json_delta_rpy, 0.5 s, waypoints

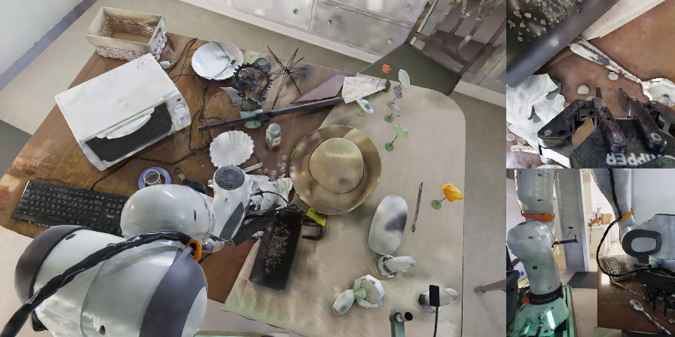R 403 -131 30, 1 0 -100, -58 82 0, 32. Camera 82 -193 1038, 46 1 -89, 3 -100 0

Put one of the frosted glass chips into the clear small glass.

{"arm": {"position": {"x": 23.4, "y": -35.1, "z": -2.2}, "rotation": {"roll": 0.2, "pitch": 0.5, "yaw": 0.0}, "grip": 0.35}}
